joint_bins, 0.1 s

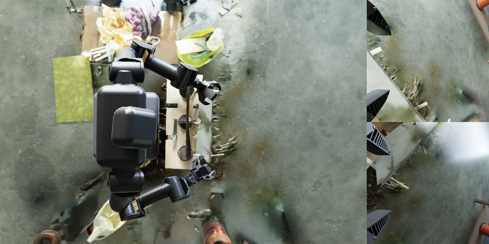R joints 12 -33 12 -116 -8 45 22, 411 -209 172, 57 38 -73, 61 -79 7, 94. L joints 3 28 -21 -111 1 50 -16, 443 176 148, 59 -29 -75, -60 -78 -17, 94. Camera 213 11 1996, 2 1 -100, 100 1 2

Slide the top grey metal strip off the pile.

125 119 133 123 129 131 137 255 121 134 118 125 125 134 120 255
